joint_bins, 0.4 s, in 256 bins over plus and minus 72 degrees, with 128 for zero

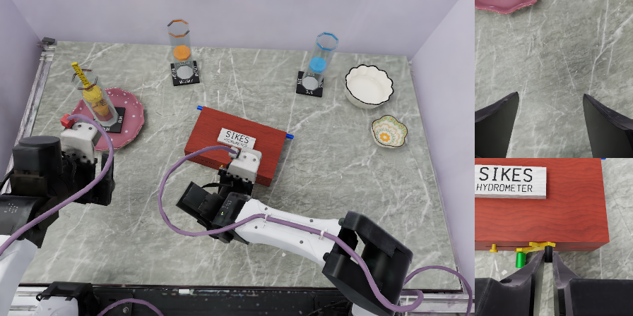R joints 62 111 69 -31 64 66, 301 -37 76, 85 -30 -42, -31 -95 5, 9. L joints -2 56 48 -43 6 7, 252 283 155, 63 -12 -76, -18 -98 0, 69. Camera 11 12 851, 40 -4 -92, 1 -100 5

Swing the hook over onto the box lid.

128 128 128 128 129 128 17 128 128 128 128 128 128 200
